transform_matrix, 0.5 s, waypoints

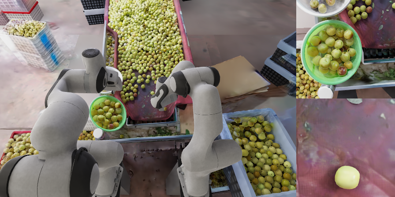R 512 -81 74, 0 0 -100, 100 3 -1, 48. L 334 252 470, 3 1 -100, -1 -100 -1, 78. Camera -200 28 1242, 54 -1 -84, 1 -100 2
right matrix: -0.027 1.000 -0.005 0.512 1.000 0.027 -0.005 -0.081 -0.005 -0.005 -1.000 0.074; gripper: 0.048
left matrix: 0.999 -0.013 0.030 0.334 -0.013 -1.000 0.008 0.252 0.030 -0.008 -1.000 0.470; gripper: 0.078

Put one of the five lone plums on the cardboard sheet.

right matrix: -0.054 0.999 -0.005 0.514 0.999 0.054 -0.005 -0.073 -0.005 -0.006 -1.000 0.017; gripper: 0.050
